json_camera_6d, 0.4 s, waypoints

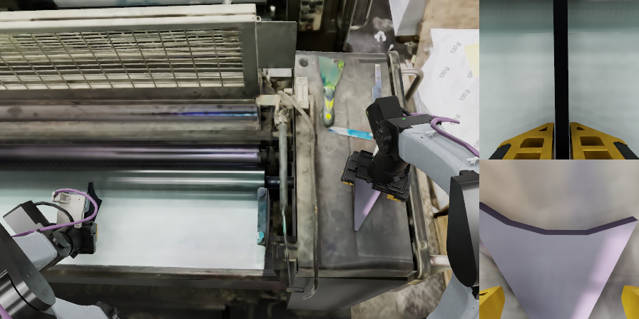R 285 59 883, 2 42 91, 93 32 -17, 79. L -355 161 941, 4 -8 100, 100 1 -4, 7. Camera 854, -8 -43 -90
{"right": {"position": [0.285, 0.059, 0.883], "rotation": [0.365, -0.847, 0.387, 0.931, 0.324, -0.168], "gripper": 0.079}, "left": {"position": [-0.355, 0.161, 0.941], "rotation": [0.007, -0.997, -0.077, 0.999, 0.010, -0.040], "gripper": 0.007}}

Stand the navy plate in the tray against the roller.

{"right": {"position": [0.285, 0.059, 0.894], "rotation": [0.359, -0.855, 0.375, 0.933, 0.326, -0.150], "gripper": 0.080}, "left": {"position": [-0.353, 0.162, 0.940], "rotation": [0.007, -0.997, -0.077, 0.999, 0.010, -0.040], "gripper": 0.044}}
